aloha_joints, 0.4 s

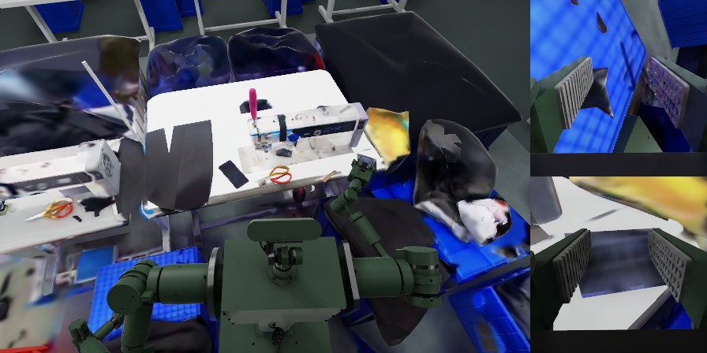R joints 119 -90 61 72 -47 -65 -111, 659 -501 17, 79 -48 -37, -52 -86 0, 48. L joints -41 -77 44 -76 -112 71 38, 124 593 -246, 73 -37 -58, 43 -41 81, 48. Camera -188 42 1182, 55 -1 -83, -3 -100 -1
[-0.709, -1.340, 0.767, -1.333, -1.946, 1.233, 0.665, 0.57, 2.085, -1.573, 1.072, 1.260, -0.823, -1.127, -1.943, 0.57]

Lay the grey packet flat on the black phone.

[-0.709, -1.340, 0.767, -1.333, -1.946, 1.233, 0.665, 0.59, 2.269, -1.763, 1.080, 0.990, -0.918, -1.419, -1.762, 0.56]
